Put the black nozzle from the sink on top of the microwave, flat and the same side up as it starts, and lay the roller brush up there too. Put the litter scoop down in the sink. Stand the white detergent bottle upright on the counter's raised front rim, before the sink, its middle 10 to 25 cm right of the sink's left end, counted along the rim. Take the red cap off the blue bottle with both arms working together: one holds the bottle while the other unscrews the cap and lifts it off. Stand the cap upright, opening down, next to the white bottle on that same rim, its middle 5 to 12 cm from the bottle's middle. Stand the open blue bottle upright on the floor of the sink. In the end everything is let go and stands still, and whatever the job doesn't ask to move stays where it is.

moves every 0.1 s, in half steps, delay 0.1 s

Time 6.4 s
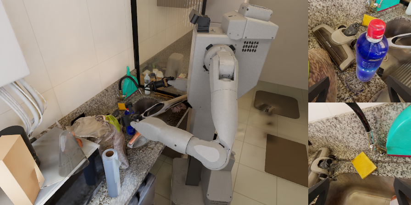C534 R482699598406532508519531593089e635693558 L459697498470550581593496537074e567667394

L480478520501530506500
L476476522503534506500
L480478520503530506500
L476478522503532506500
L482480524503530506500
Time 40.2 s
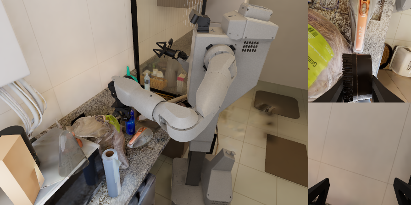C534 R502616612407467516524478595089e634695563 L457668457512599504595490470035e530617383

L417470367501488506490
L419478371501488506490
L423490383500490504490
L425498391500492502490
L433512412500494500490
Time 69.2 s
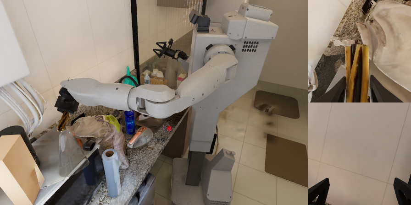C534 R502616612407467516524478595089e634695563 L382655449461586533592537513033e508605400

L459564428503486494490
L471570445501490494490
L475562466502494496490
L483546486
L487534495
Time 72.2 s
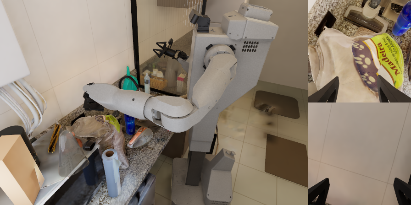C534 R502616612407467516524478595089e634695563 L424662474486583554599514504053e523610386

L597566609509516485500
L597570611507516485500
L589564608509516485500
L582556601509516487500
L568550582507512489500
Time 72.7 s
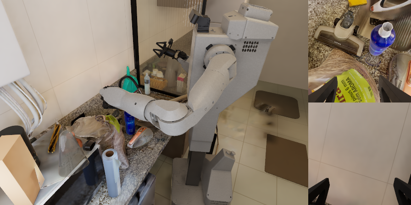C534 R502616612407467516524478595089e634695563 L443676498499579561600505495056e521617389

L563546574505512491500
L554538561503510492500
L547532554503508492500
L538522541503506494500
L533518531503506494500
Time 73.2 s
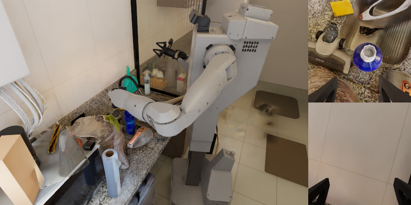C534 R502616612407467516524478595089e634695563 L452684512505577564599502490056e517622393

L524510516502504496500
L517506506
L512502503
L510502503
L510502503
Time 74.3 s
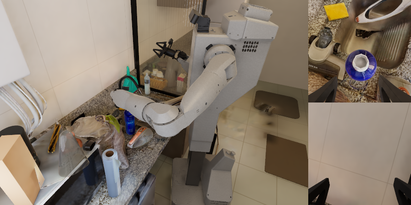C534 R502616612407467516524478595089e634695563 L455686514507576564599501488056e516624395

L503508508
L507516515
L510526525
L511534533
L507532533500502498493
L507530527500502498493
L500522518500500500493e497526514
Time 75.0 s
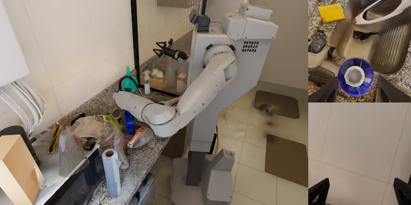C534 R502616612407467516524478595089e634695563 L458692521509576564599499487049e515627398

L499516512e501524510
L503514506500498500460
L500506502498500500460
L498500498498500500468
L498500498500500500475
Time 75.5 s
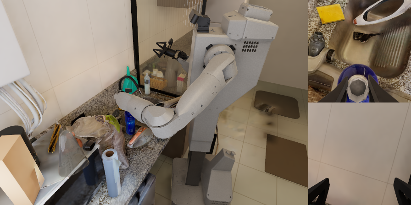C534 R502616612407467516524478595089e634695563 L458694523508576565599500487027e514630400

L498502496500500500474
L496500498498500500474
L496486500
L496474502
L498464504
L497456506
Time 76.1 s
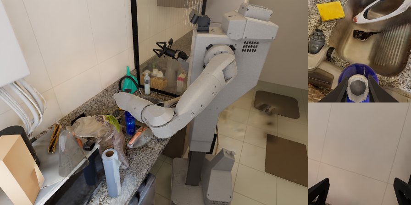C534 R502616612407467516524478595089e634695563 L458695522509578562599498489027e514630400

L497454512
L492450517506502503490
L487454515509502505490
L489462513509500505490
L491468513506500503490
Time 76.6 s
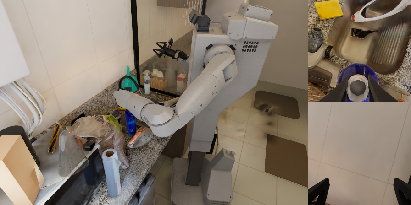C534 R502616612407467516524478595089e634695563 L458692522509579561599497488027e513629400

L493470513506502503490
L493470513506502503490
L493470513506502503490
L493474511
L495484507
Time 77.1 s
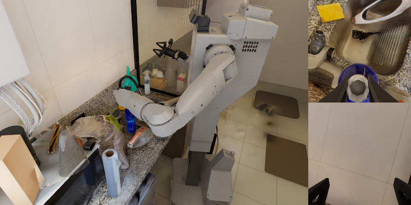C534 R502616612407467516524478595089e634695563 L458689523509577563599498488027e513628400

L498494502
hold
hold
L510498517
L515496533
L526496558500502500490
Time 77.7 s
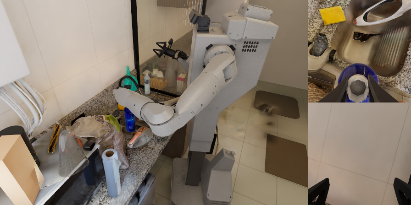C534 R502616612407467516524478595089e634695563 L458688524508578563599499489027e512629402

L536494579
L539516597
L538540603
L513586577500498498490
L494618547500492496490
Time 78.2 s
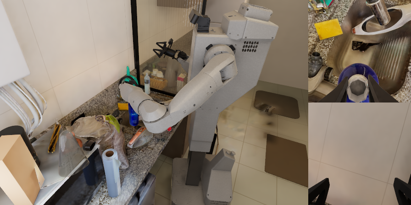C534 R502616612407467516524478595089e634695563 L464692546508577564599500487027e507635412

L486636523500490496490
L479642508498488498490
L485632513498492498490
L492622523498494498490
L514604541
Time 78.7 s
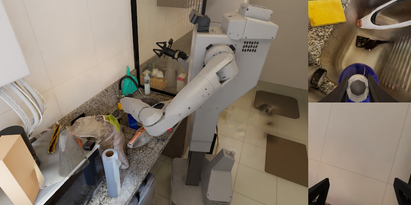C534 R502616612407467516524478595089e634695563 L457725547502578563600499498027e507649422

L529594547502504500490
L532586541
L529584531
L520574520
L515568513500504500490e521544530
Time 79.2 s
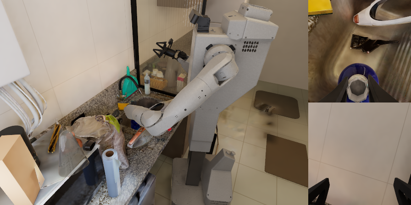C534 R502616612407467516524478595089e634695563 L463744555504577563600498496027e509659432

L509556509e522540524
L509552507
L513542505
L511530505
L510522501498500500525
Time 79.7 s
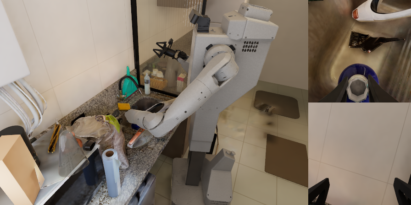C534 R502616612407467516524478595089e634695563 L462752556504576565600499495027e512664437

L514522497496500500525
L514522495496500500522
L517526490494502499505
L517526490494502499500
L517526488494500499500
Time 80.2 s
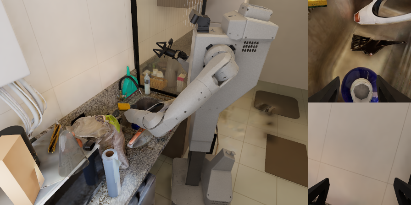C534 R502616612407467516524478595089e634695563 L462751558503575566600500495050e511664438

L511518493
L505514493
L506510495
L506506497
hold
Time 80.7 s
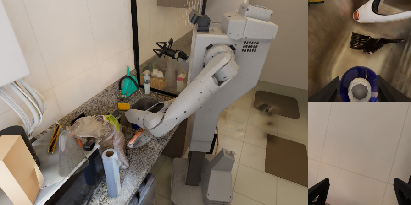C534 R502616612407467516524478595089e634695563 L462753557503576564600500495050e512665437

hold
hold
L498484484
L497468470
L503440468504498502510
L507426463509492505510
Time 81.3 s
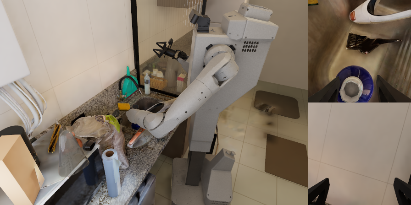C534 R502616612407467516524478595089e634695563 L466750555504577564600499494054e513665435

L525442528519484508511
L549470592527480509506
L582488643531482505507
L612492660532488499505
L587472658532486501507
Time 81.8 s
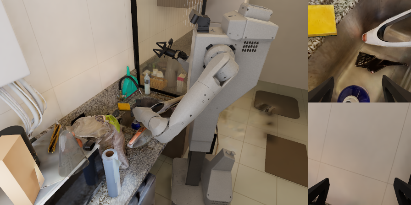C534 R502616612407467516524478595089e634695563 L474740573485562577599508512067e520671435

L560456649530484503505
L544444648526484502507
L536442647524486500505
L537440653520490498506e503524614
L530442648518492498500e497512617
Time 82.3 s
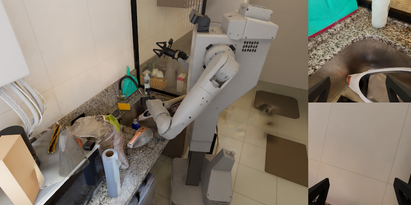C534 R502616612407467516524478595089e634695563 L484728608472544585596506528076e527683457

L523442634514496499506
L514442623512496499500
L506446606510496497505
L505452594510496497500
L505462578508496497500
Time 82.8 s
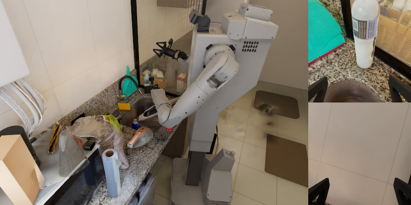C534 R502616612407467516524478595089e634695563 L490717636471537588595501531083e528685481

L502468564506496497500
L500476546
L499480534
L498488518
L493492507
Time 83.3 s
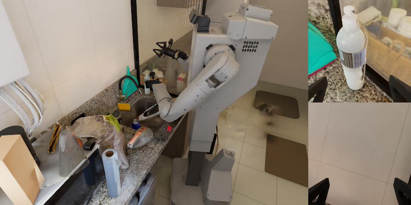C534 R502616612407467516524478595089e634695563 L492712647470535589595499532083e529684492

L492496499
L492498497
L494498499
L496500498
hold
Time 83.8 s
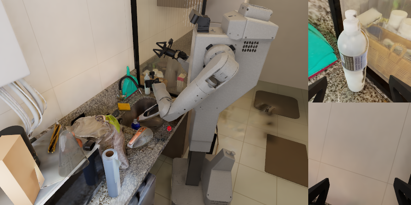C534 R502616612407467516524478595089e634695563 L491712647470535589595500533083e529683493

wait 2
L493504509
L486506519
L477512534
L478508548
L487504555
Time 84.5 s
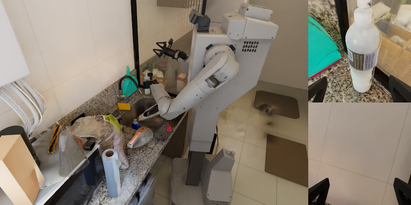C534 R502616612407467516524478595089e634695563 L485716650468536588594500534083e529682498

L489504553
L492508545502500500495
L494508539502500500495
L497504530502502500495e495480533
L498502522e490482525
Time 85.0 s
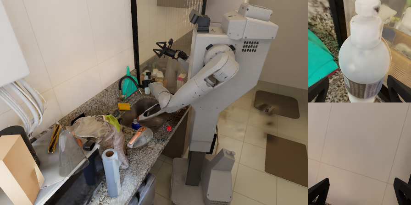C534 R502616612407467516524478595089e634695563 L482719660468535588594498534078e530678509

L495494515500500502460
L501498506500500502460
L504500502500500500460
L504500502500500500460
L504500502500500500460
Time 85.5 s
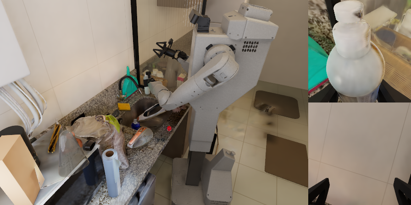C534 R502616612407467516524478595089e634695563 L482718662469535588594499533048e529676511

L504500502500500500460
L506486495
L505474489
L509462487
L505452485
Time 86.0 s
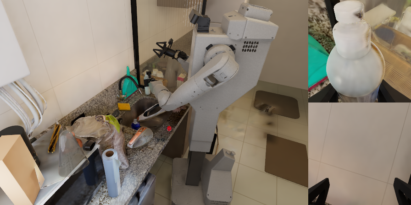C534 R502616612407467516524478595089e634695563 L483718659469538587594500534048e528677509

L501452490
L504452500506502501490
L507460507506502501490
L503470510506502501490e486490499
L499476508e488490501
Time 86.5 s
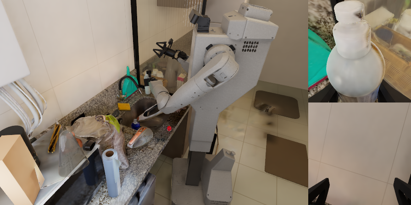C534 R502616612407467516524478595089e634695563 L484714656468538587594499534048e526678504

L495474509504502504490
L495474509506500503490
L497474508506500503490
L501480508
L503488506
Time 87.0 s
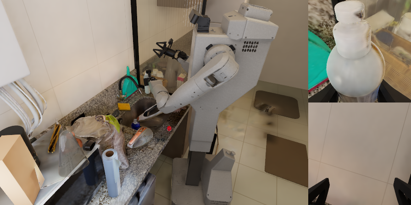C534 R502616612407467516524478595089e634695563 L483712656468536588594500534048e525677504

L500492504
L500494504
hold
hold
hold
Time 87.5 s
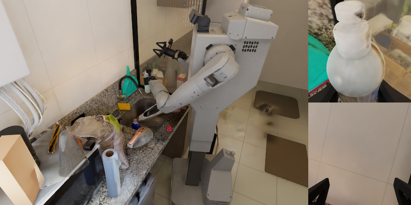C534 R502616612407467516524478595089e634695563 L483711657468535588594500534048e525677503

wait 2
L504498480500502500490
L508496461500504500490
L513498430498508500490
L514504410496508498490
L515508382496508498490
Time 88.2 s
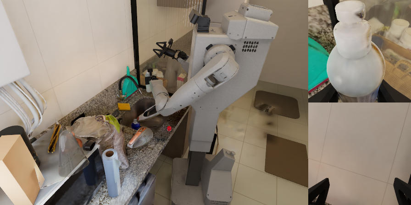C534 R502616612407467516524478595089e634695563 L488707649474534590596500528048e522678493

L514504376498508498490
L513508404498506498490e483498401
L521506408498506498490e487494403
L520498434
L519490422500506500490
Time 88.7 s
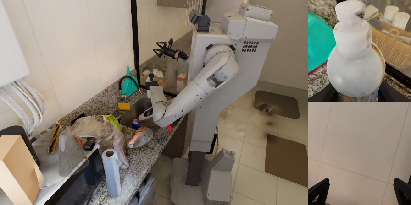C534 R502616612407467516524478595089e634695563 L492707626478535591597500523048e519678469

L510500435
L522500418498506498490
L513508430
L524502417498504498490
L518504438
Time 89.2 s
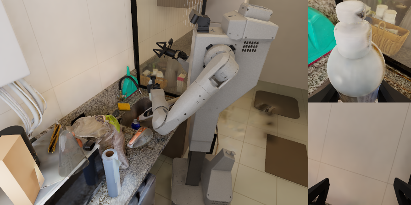C534 R502616612407467516524478595089e634695563 L495704610481535592598500520048e519677452

L535502420500506498490
L524510437
L539506420498504498490
L524512433
L542504416498506498490
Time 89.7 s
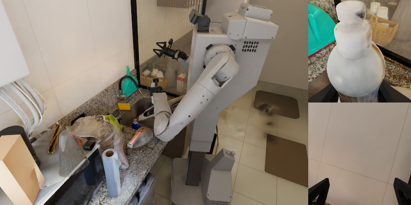C534 R502616612407467516524478595089e634695563 L503702595485535593599500515048e522673435

L552508391498506498490
L572504369500508498490
L573512356498506496490e559452362
L573518354496504496490e569450365
L583516357498506496490e578448370
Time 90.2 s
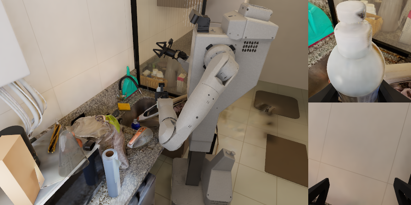C534 R502616612407467516524478595089e634695563 L515702571490535593599501510048e530666414

L584516367498506496490e585450379
L587518375498504496490e588450391
L582528388498502496490e586454407
L577534402498504496490e579460422
L563540426495502494490
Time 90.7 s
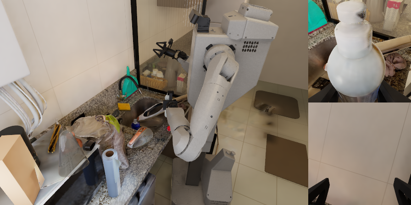C534 R502616612407467516524478595089e634695563 L532704547494534594600501506048e545657394

L551538445
L539536466500502496490
L526536475e539506488
L515540485e534514497
L511540489
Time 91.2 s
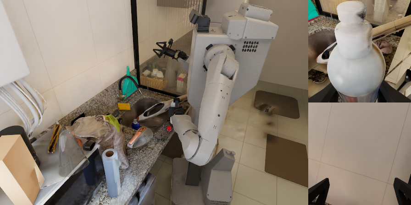C534 R502616612407467516524478595089e634695563 L536710540494534594600502505048e553654387

L517532492
L514516497
L512514495496500496532
L511514493496500496532
L509512493496500498528
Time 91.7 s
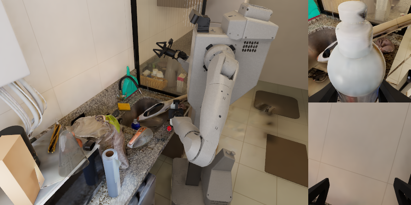C534 R502616612407467516524478595089e634695563 L538713540495534594600501505070e555655388

L503510494498500498509
L502508496
L500506498
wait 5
L500500482
L503500466
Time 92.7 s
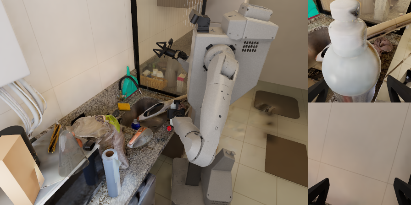C534 R502616612407467516524478595089e634695563 L539713540496534594600500504078e556654386

L500502442498498500510
L499502426498498500510
L497498424498500500507
L491498425
L486496439
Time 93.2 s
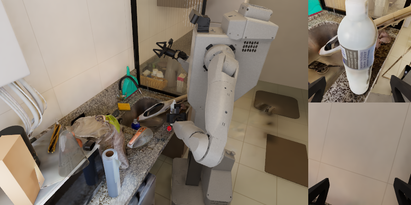C534 R502616612407467516524478595089e634695563 L539714524496535594600500505088e561644379

L485494449
L488496463
L491496473
L493496487
L493496495
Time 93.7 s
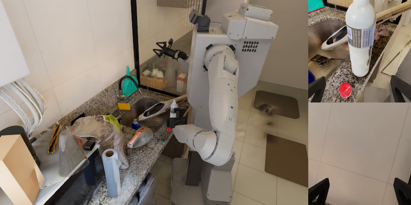C534 R502616612407467516524478595089e634695563 L538713515496536593600499505088e564637375

L496496500
L496496500
hold
hold
hold
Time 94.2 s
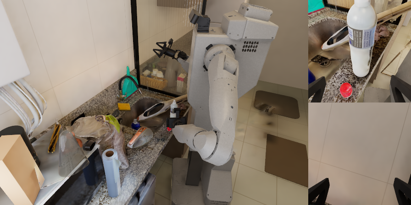C534 R502616612407467516524478595089e634695563 L538713515496535593600499505088e564636374

hold
hold
hold
hold
hold
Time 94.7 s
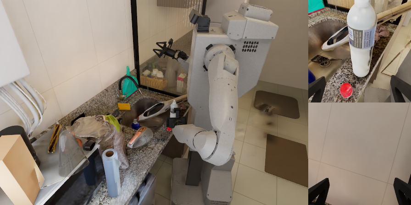C534 R502616612407467516524478595089e634695563 L538713515496535594600499505088e564636374

hold
hold
hold
hold
hold
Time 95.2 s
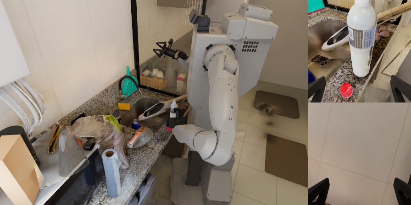C534 R502616612407467516524478595089e634695563 L538713515496535594600499505088e564636374

done
